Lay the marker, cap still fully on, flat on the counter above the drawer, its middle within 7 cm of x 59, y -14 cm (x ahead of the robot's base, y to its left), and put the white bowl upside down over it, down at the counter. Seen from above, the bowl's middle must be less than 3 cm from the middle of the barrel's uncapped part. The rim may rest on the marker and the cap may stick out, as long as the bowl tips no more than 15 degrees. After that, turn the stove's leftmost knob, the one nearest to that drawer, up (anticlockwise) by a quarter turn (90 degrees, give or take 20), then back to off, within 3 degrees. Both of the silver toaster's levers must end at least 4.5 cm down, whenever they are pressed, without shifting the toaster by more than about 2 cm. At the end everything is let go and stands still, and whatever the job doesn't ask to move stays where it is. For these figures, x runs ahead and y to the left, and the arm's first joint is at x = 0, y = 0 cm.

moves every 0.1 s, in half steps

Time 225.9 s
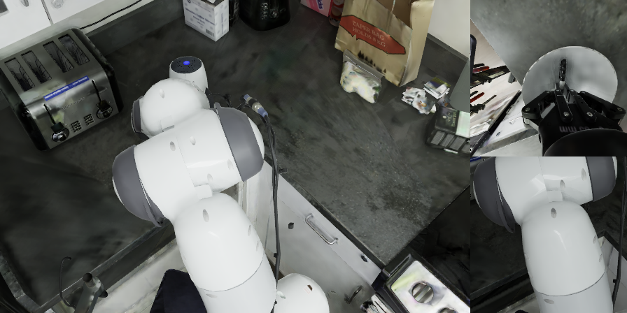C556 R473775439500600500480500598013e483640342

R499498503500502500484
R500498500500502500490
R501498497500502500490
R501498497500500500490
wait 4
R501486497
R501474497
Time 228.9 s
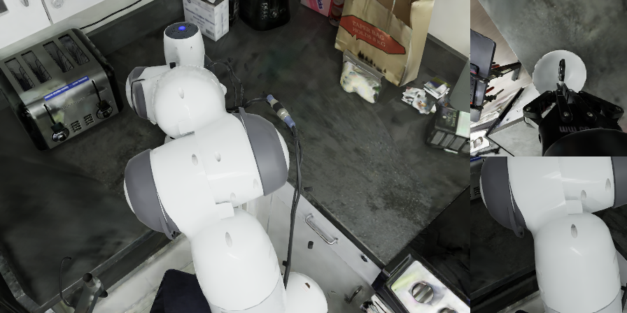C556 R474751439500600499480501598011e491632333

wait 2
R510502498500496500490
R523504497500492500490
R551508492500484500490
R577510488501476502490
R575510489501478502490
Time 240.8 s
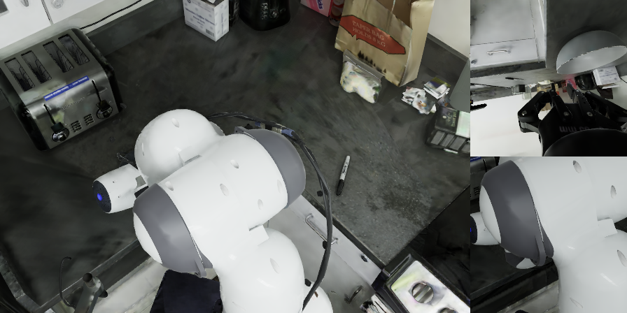C556 R484749422558551564434484573036e496626320

R482516492504506498500
R484516492504506498500
R490516491
R494516490
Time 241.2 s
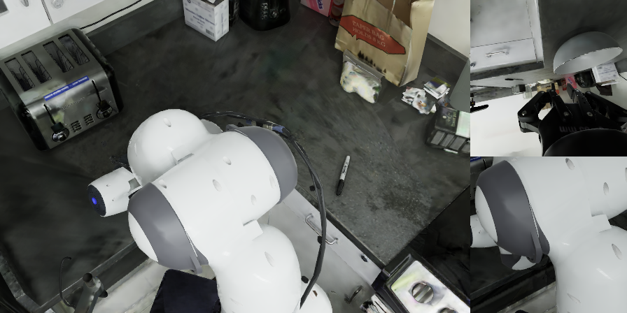C556 R482750422559549565435480574036e494627322

R498514490
R500512489495502498500
R500512489495502498500
R500512489495502498500
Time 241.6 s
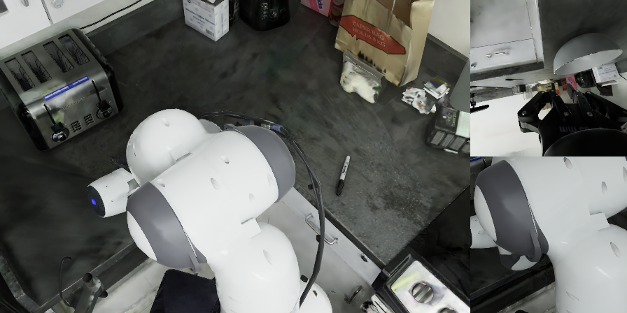C556 R482751422559549564436481574036e493627322

R501508491
R500504496
hold
hold
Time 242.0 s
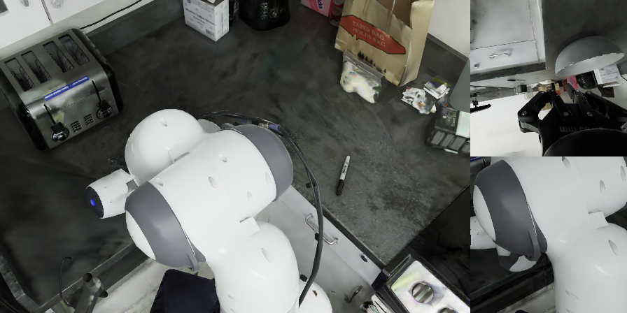C556 R482752421560549563436482575036e493627323

hold
hold
hold
hold
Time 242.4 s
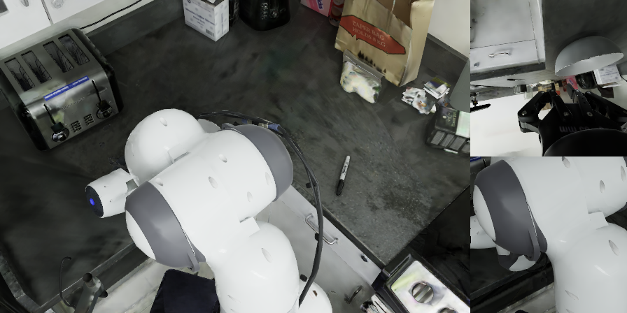C556 R482752421560549563436483575036e493627323

R503504503
R506508504
R513522512
R520534518
R525548524
R528556532
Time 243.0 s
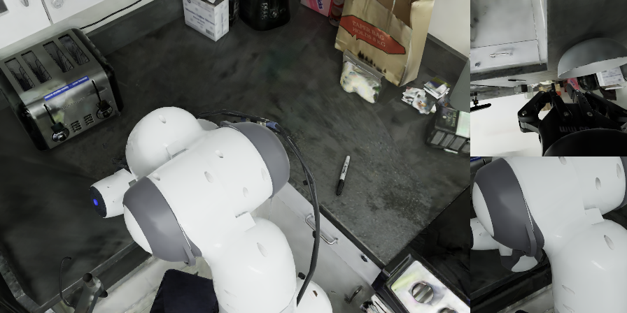C556 R485755422562549562436485575036e491629326

R522556532
R516556528502498506500
R507546523500496506500
R501540519501496508500
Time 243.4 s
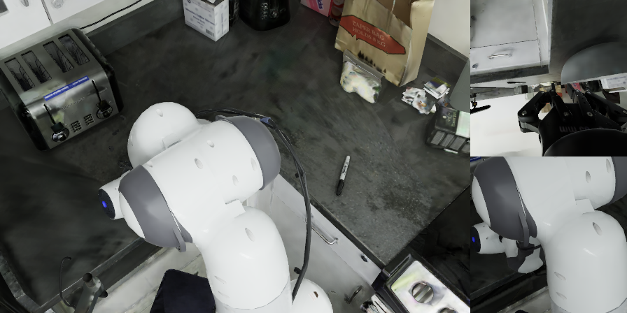C556 R488761424563548562437486576036e489631331

R498530516501496508500
R497524514501496508500
R498518512501496508500
R498514512501496508500
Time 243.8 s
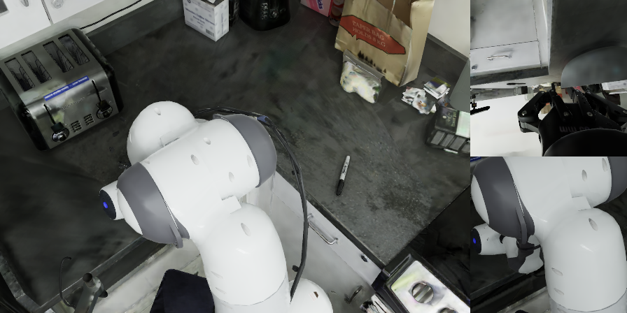C556 R488763425563548561437486576036e488633332

R498512512502496510500
R500512511502496510500
R501512508501498508464
R502508504502498504464
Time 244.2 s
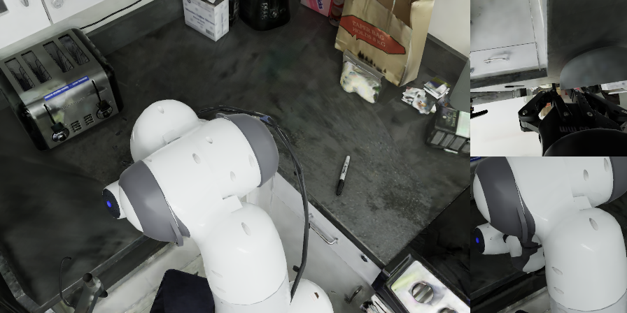C556 R488764426561549563436483575027e489633333

R500506500501498502468
R497502497500500500478
R498500496500500500489
R498498496500500500495
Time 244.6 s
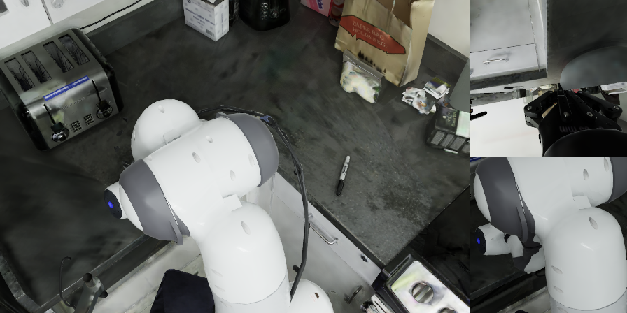C556 R488764426560549563436482575005e489633333

R498498496500500500495
R498498496500500500495
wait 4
R498486496
R498476496
R500454496
R501432497
R502426495
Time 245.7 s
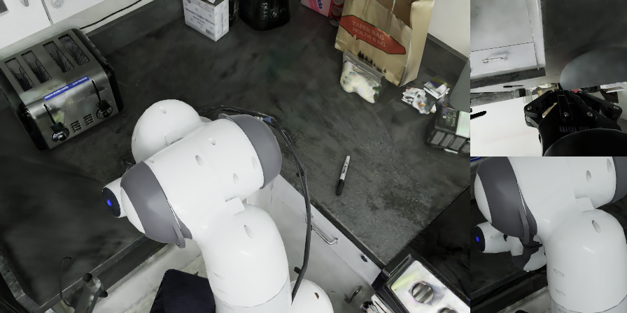C556 R487761427559549564436481574005e490632331

R505428491
R507448491
R508466488
R509480490
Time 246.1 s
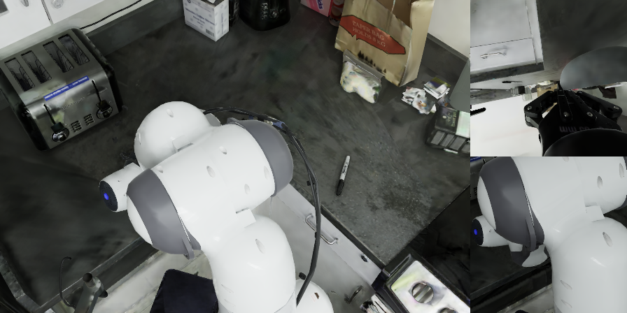C556 R487754427559549564435481574005e493629327

R507488491
R506488493
R504488494
R505488496
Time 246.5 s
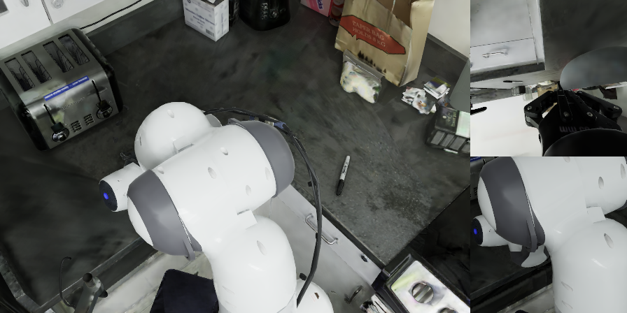C556 R487754426559549563436482574005e493628326

R503490497
R504492498
R504496498
R504500500
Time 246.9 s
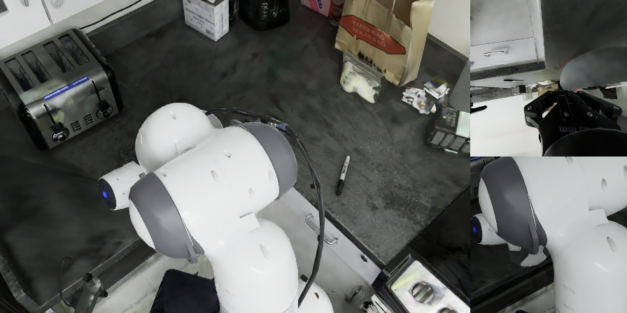C556 R487753426560550563436482575005e494628325

hold
hold
hold
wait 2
R503496503498498496495
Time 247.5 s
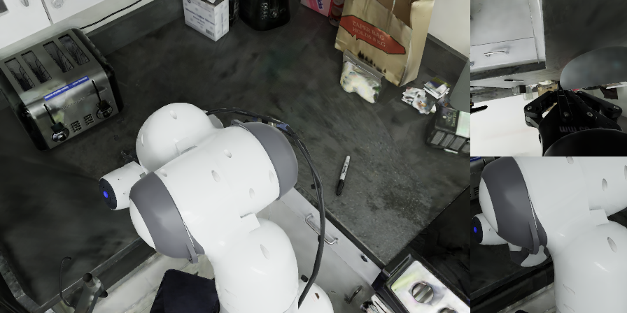C556 R488753426560550563436483575005e494628325

R508494503497498493495
R519484505489494483495
R529474508486490476495
R539462510478488468495
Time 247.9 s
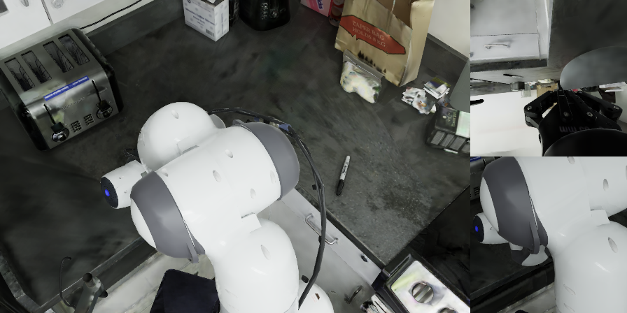C556 R490751426562548562432493573005e494627325

R546454511476486462495
R549450510473484459495
R551450509473482459495
R553450508472482458495
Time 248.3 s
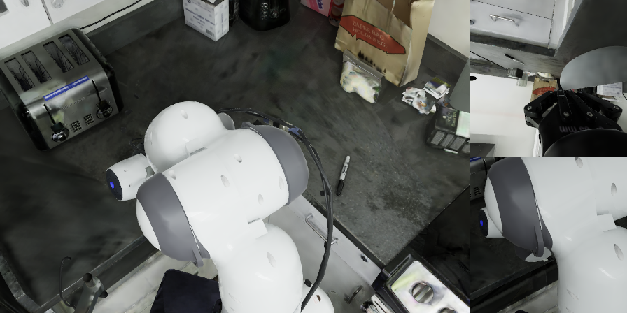C556 R497745428566544560428517567005e497626323

R553450508472482458495
R554448510471480456495
R552448511473478455495
R553448513473478455495
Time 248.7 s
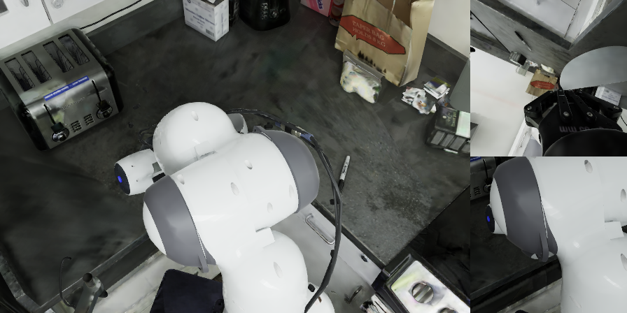C556 R504740429570540559429539558005e499625321

R552448511474478457495
R552448511472478458495
R552446511471478456495
R553446513473478455495
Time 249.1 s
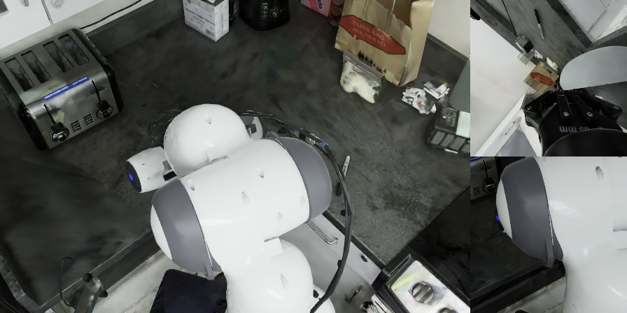C556 R512732431572533561436565541005e502624317

R550446512473478455495
R550448512473478455495
R550448512473480455495
R550452512471480456495
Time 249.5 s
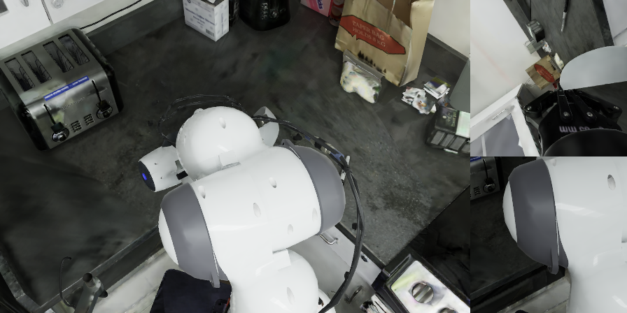C556 R520726433573526563449583524005e505623314

R548458513471480456495
R549472514471482456495
R550486516469484456495
R549502519469486456495
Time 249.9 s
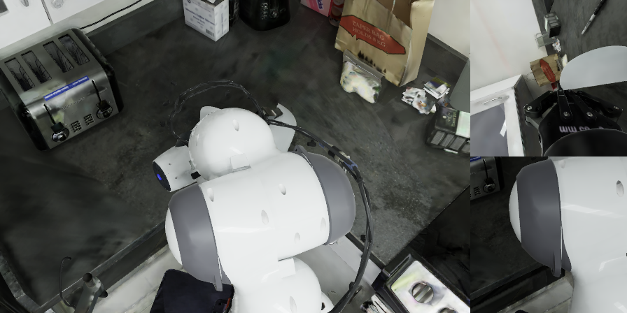C556 R526722434573521565465593509005e507622312

R550514523469488456495
R550524527468490455495
R549532530468490455495
R549536534468490455495
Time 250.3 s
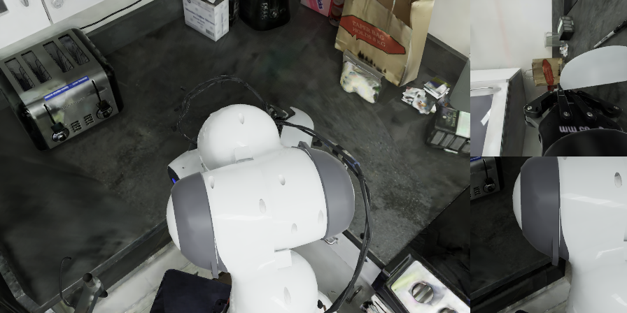C556 R535724435575516565489599489005e507623316

R548536539468490455495
R548534543468492453495
R549534545468492453495
R547534546468492453495
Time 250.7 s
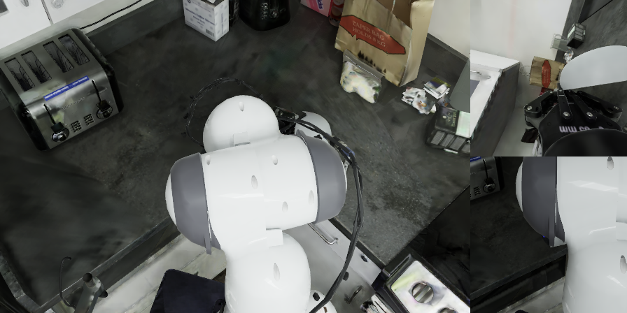C556 R543729437576510565511595472005e506625324

R549534545468490455495
R549534545468490455495
R551534544468490455495
R551534544468490453495
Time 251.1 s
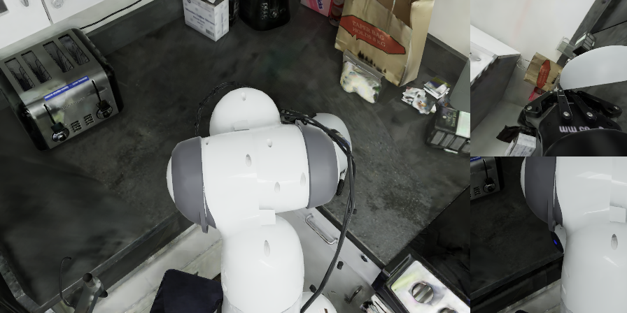C556 R550733440575505566532584457005e506629331

R549534545468490453495
R549536545468490453495
R549536545470490454495
R546538544471490456495
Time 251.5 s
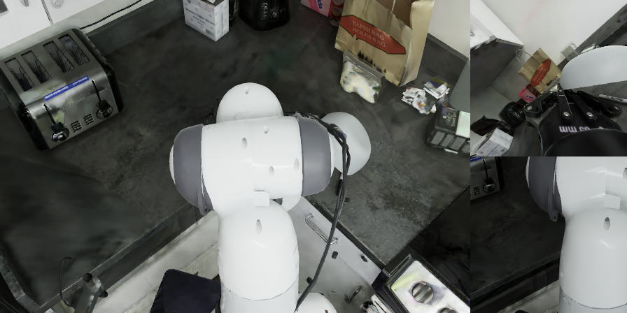C556 R558737443574500568551566445005e505633339

R540538540475490460495
R530532537481492469495
R522532532486492477495
R514528529491492482495
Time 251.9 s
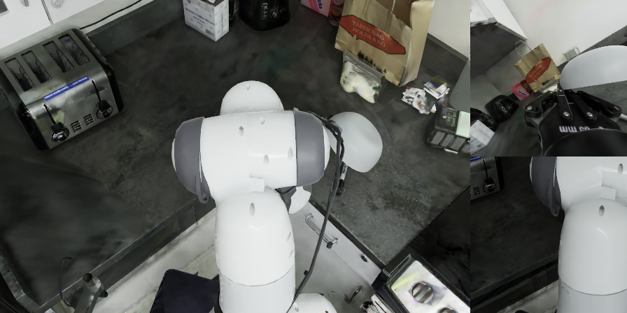C556 R563742445572497569560552439005e505637345

R511526526494492485495
R510524524495494487495
R508520525496494491495
R505520524499494492495
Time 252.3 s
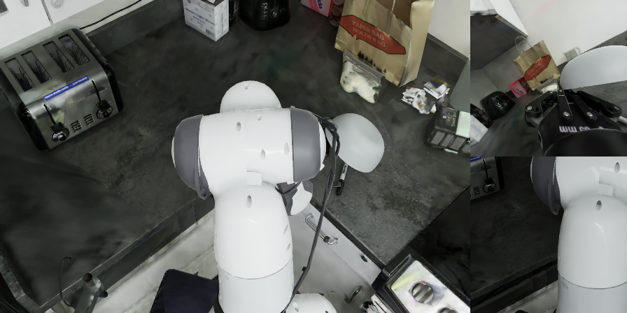C556 R564745446572496570562548438005e504639348

R505520522500494494495
R504520520500494496495
R504516520500494496495
R502510521501494497495
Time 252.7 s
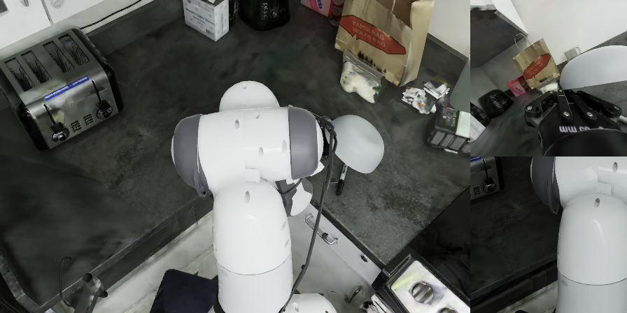C556 R564747446572496570563546438005e504640350

R501506519503494497495
R501504519503494497495
R503504518503494497495
R501504517504494498495
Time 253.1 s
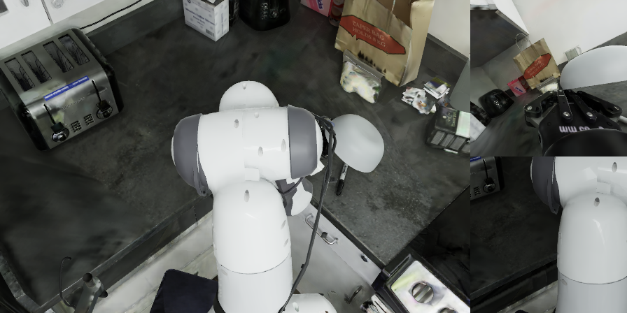C556 R564747447571496570564545438005e504641350

R502504514
R502504510
R502502506
hold
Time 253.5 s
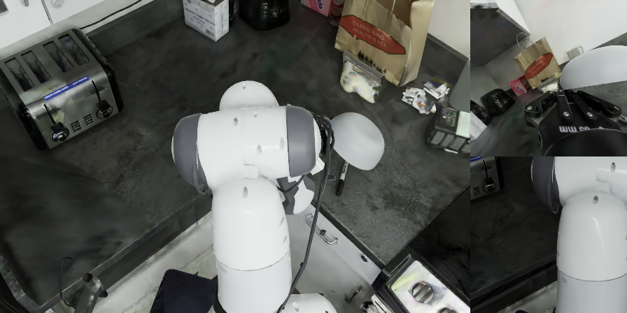C556 R565748449570495571565546440005e504642352

hold
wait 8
R497504499
R497510499
R499526498
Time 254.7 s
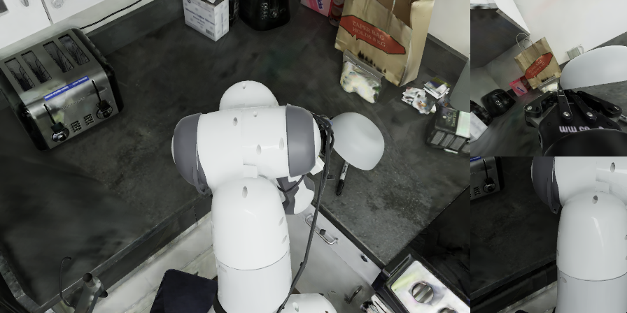C556 R565748449570495571565547440005e504643352

R499542498
R499558498
R499568503
R498564505
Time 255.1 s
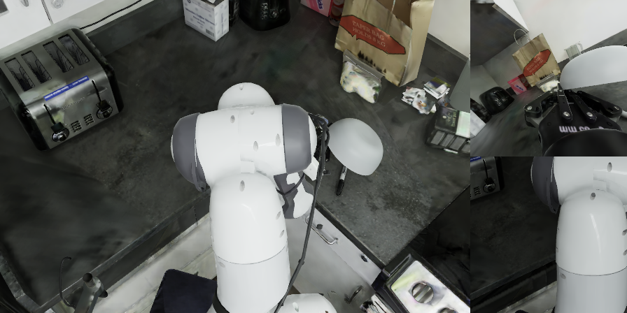C556 R565754448569495572565546440005e503646355

R499556507
R500542506
R502530504
R502520504500504500514
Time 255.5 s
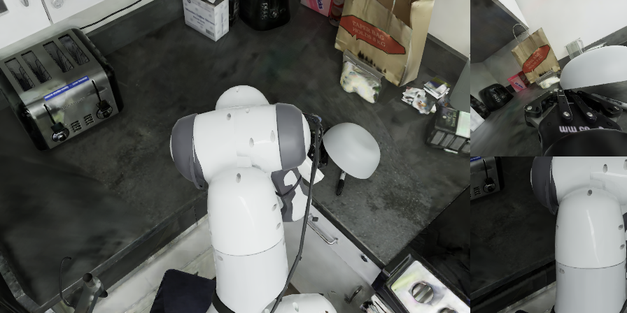C556 R564759449568495573566546441005e502650359

R503514501500504500508
R503512501500504500507
R504512498
R503512497
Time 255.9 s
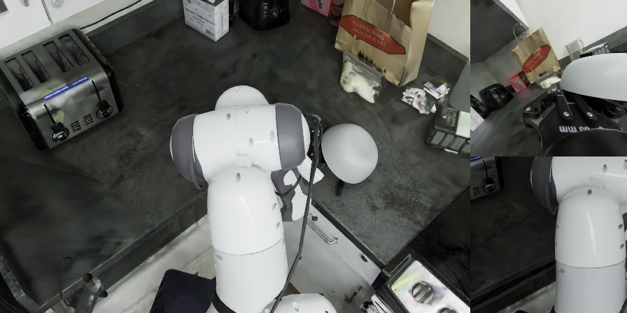C556 R564759449568494573567546441013e501651359

R503512497
R502512495498504501525
R500510494496504500525
R495508487493502499521
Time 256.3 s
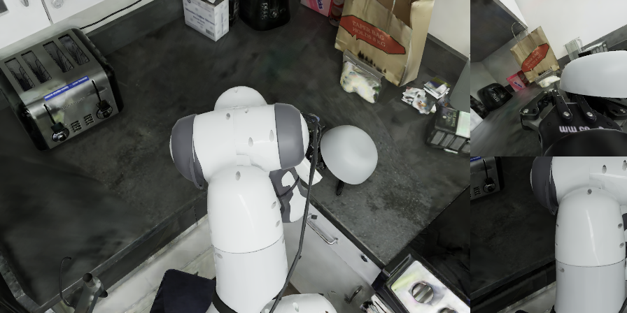C556 R564761449569495572566546440030e501652360

R489508483488502498512
R483512475484502498500
R477514466480502498500
R474518463471500497500
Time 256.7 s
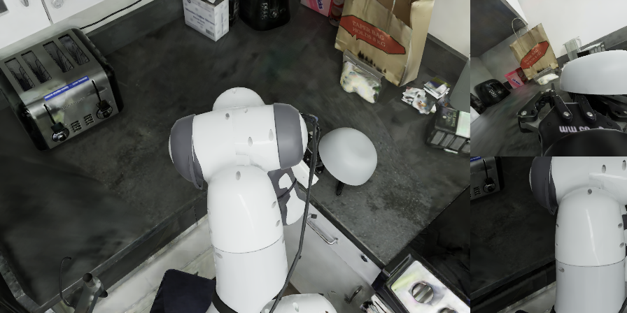C556 R562764447569497572566541437037e501652360

R473520461466500497500
R475520465457498496500
R476520467452498494500
R476520469449496493500
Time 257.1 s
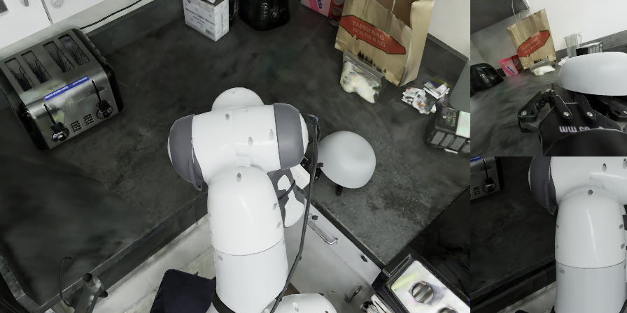C556 R559770443569508572568526432037e501650359

R479520470449496491500
R482518471451494492500
R484516472456494492500
R484508472465496495500
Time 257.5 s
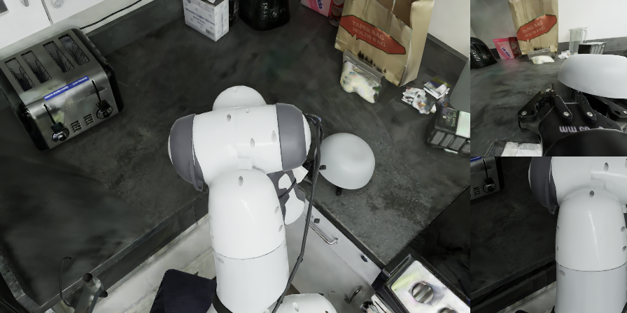C556 R556774441568519571571507430037e501648357

R480504472472496496500
R473498470480498499500
R463492468486498502500
R451482464488498503500
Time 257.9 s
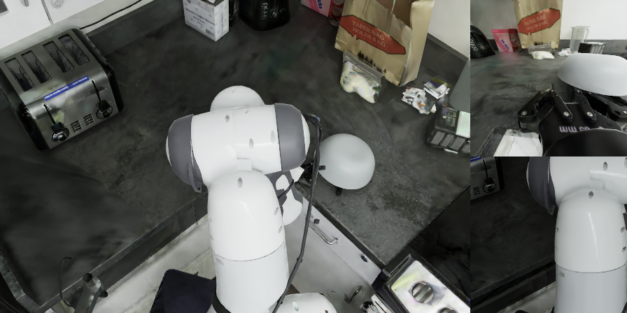C556 R554776439568523569571501430037e500647356

R445472460489498505500
R455472464492498506500
R457456464490498506500
R459444463487500510500
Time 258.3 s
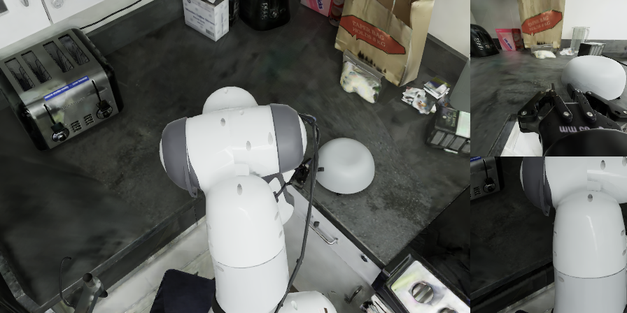C556 R548773436568525569572500430037e499643352

R461442464485500511500
R466442469486498512500
R475456471489498509500
R484472472492498507500
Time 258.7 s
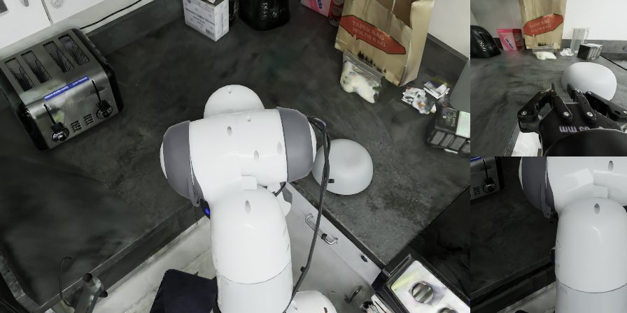C556 R544766435567529568571500430037e501637345

R489486474492498506500
R493496477492498506500
R492498480493498505500
R492498481493498505500
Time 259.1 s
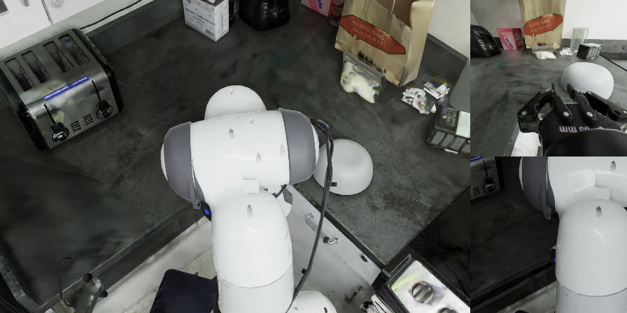C556 R544766434567530568571500430037e502636343

R494494485494498502500
R498492490
R500492494
R499496498
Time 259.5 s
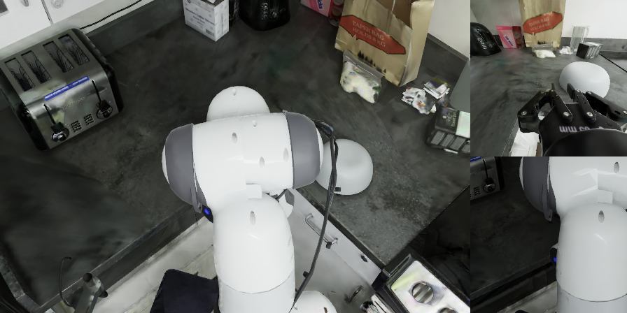C556 R543765432566533568572499430037e502634341

hold
R497504503
R499504503
R501504502
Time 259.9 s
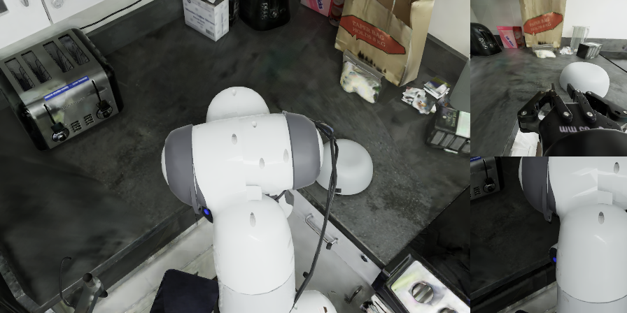C556 R543765432566533568572499431037e502634340

R502504504
R502504504
R502504504
R502504504
R502504504
R507500495502502504529
R514494488501504508529
R530480468502510516526
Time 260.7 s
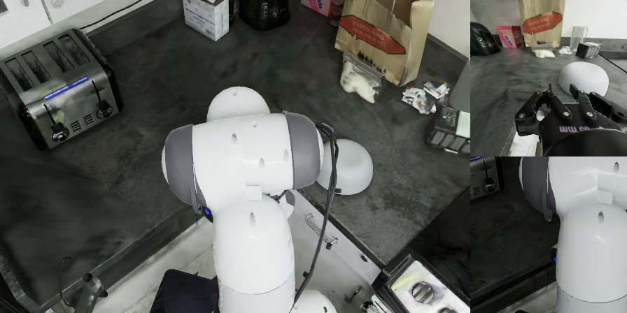C556 R544765431566533567571499430055e503633340

R544466449506514526516
R540462449505512524506
R545450441507512527500
R544444434508512529500
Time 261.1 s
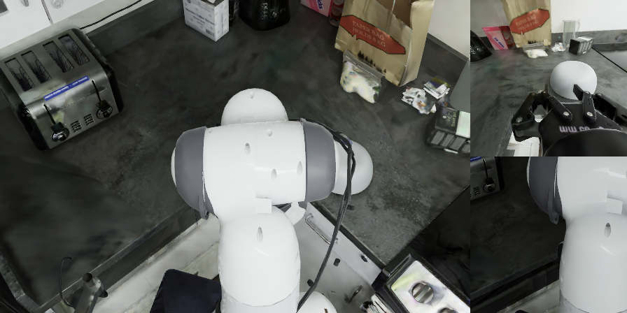C556 R551762425567539562566507425067e507630334

R550440428509514533500
R537450442508510525500
R538448439509510527500
R538448435508510529500
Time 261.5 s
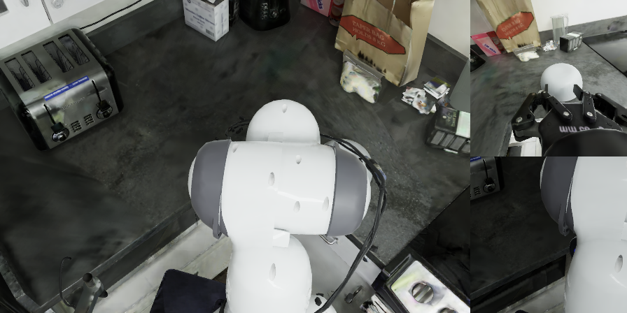C556 R558757417566547558559516421067e514625322

R546446427508512531500
R535452443507508523500
R536448440507508523500
R537448437507508523500
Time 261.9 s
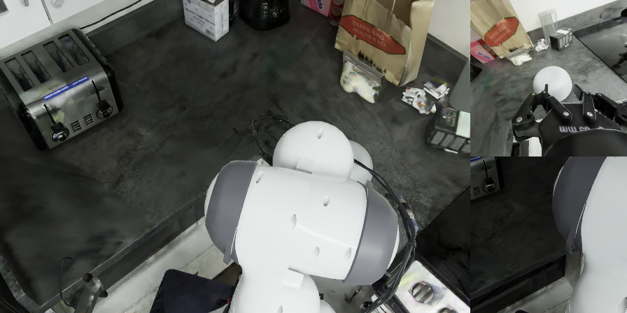C556 R564752410564554555550526417067e519622309

R547444429507510527500
R537452444506508519500
R538450439508508520500
R538454435509510522500
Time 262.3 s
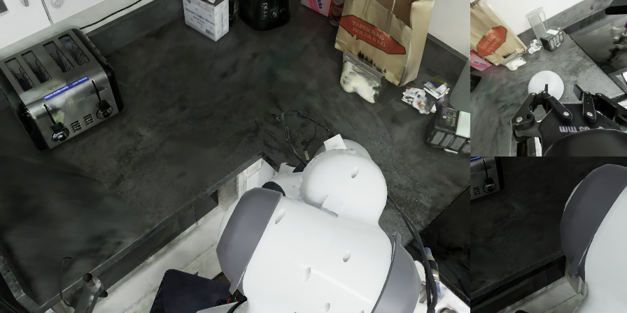C556 R571747402560560553541533415067e521621296

R542456429508512525500
R548464418509518527500
R548474411512522530500
R536484425510520524500
